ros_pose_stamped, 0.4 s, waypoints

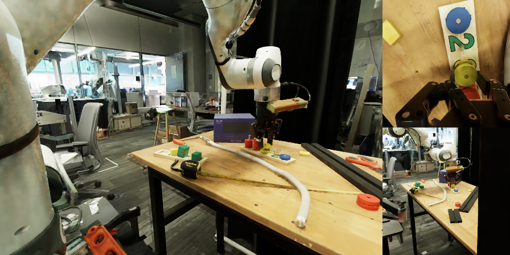R 725 75 48, 8 1 -100, -94 34 -7, 36. Camera 53 -282 267, 63 75 -21, 76 -64 -2
pose: {position: {x: 0.7245, y: 0.0751, z: 0.0477}, orientation: {x: -0.573, y: 0.819, z: -0.019, w: 0.038}}
gripper: {position: 0.0360}

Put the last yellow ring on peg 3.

pose: {position: {x: 0.7245, y: 0.0745, z: 0.0515}, orientation: {x: -0.571, y: 0.820, z: -0.021, w: 0.040}}
gripper: {position: 0.0219}
